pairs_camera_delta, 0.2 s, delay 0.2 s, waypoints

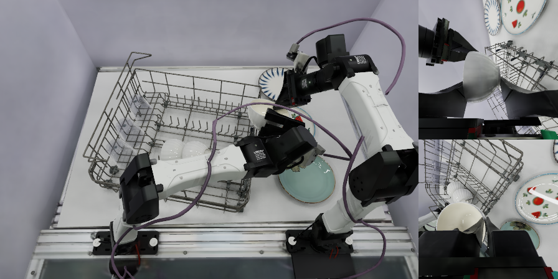R 209 -105 760, -62 9 78, 77 -8 63, 8. L 171 -50 719, 31 -49 81, -19 81 56, 64. Camera 856, 0 -50 -87

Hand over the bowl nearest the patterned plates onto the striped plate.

R: position x=+3 y=+3 z=-3 rotation rx=+0.2 ry=+1.0 rz=+0.7 grip=-8 | L: position x=+0 y=-1 z=-1 rotation rx=+0.1 ry=+0.4 rz=-0.7 grip=-19
